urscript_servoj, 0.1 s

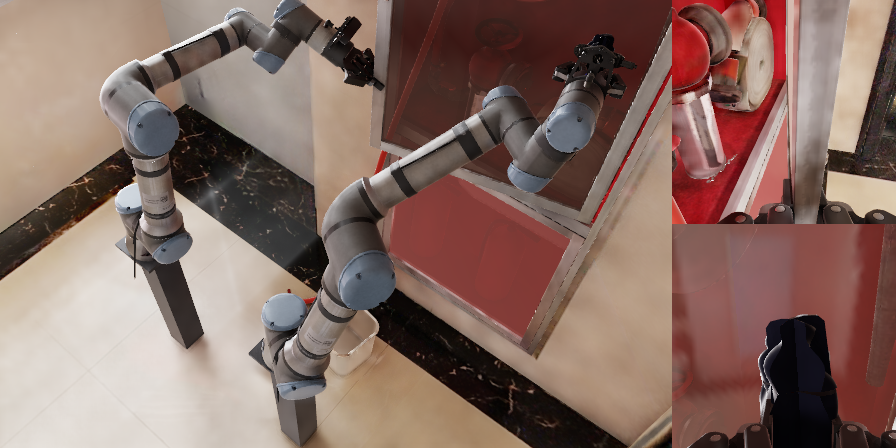R joints -125 -111 -39 -53 136 -17, 607 -641 1406, 94 22 -27, 22 -97 0, 36. L joints -99 -97 -84 -54 35 49, 550 -154 1139, 20 -86 -47, -97 -23 -1, 15. Camera -538 -906 2253, 47 39 -79, 64 -77 0
servoj([-2.1755, -1.9288, -0.6777, -0.9312, 2.3654, -0.2975]) # right
rq_move(151) # right
servoj([-1.7250, -1.6865, -1.4635, -0.9381, 0.6133, 0.8514]) # left
rq_move(212) # left

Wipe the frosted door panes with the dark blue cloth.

servoj([-2.1932, -1.9673, -0.6240, -0.9584, 2.3814, -0.3094]) # right
rq_move(255) # right
servoj([-1.7271, -1.6849, -1.4658, -0.9420, 0.6132, 0.8500]) # left
rq_move(254) # left
